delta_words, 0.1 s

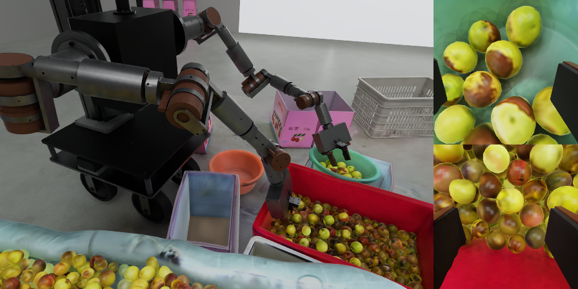R 240 704 611, 35 94 -4, -37 10 -92, 57. L 519 681 879, 36 78 -52, -89 12 -44, 65. Base. Camera 952, 0 56 83, 100 0 0

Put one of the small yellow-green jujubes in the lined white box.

R down 4 near 1 tipaway 0 close 2 L right 2 down 3 near 2 close 2 B500500500
